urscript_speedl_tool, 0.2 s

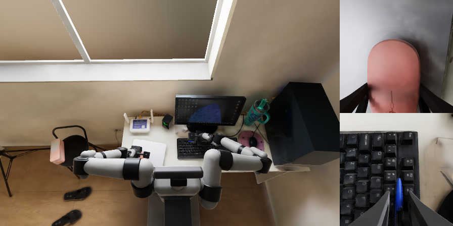R 165 1238 489, -58 81 8, -1 -10 99, 23. L -211 1254 385, 25 96 13, -15 18 -97, 57. Camera 1300, 0 86 51, 100 0 0

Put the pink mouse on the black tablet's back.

speedl(in_tool([-0.001, 0.000, -0.002, -0.02, -0.01, 0.03]), a=5) # right
rq_move(213) # right
speedl(in_tool([0.000, -0.002, 0.000, 0.03, 0.01, 0.02]), a=5) # left
rq_move(29) # left
